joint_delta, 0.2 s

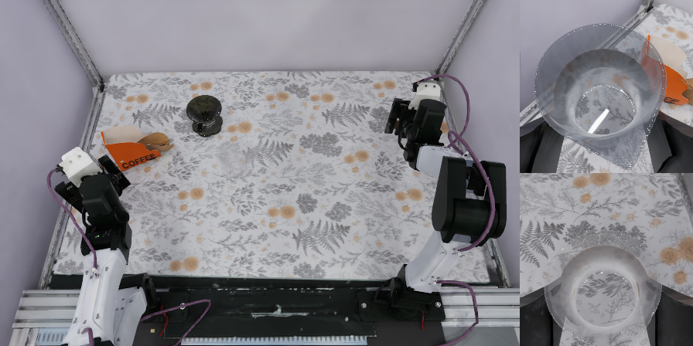R joints -10 102 54 24 0 -1, 488 -380 102, 90 -13 -41, -15 -99 0, 69. L joints 10 42 21 7 -27 -9, 267 426 179, 77 60 -21, 62 -78 6, 73. Camera -160 11 953, 49 2 -87, 0 -100 -2

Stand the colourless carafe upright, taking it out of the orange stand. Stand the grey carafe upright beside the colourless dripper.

R528403495463485499482 L419479491410512508476
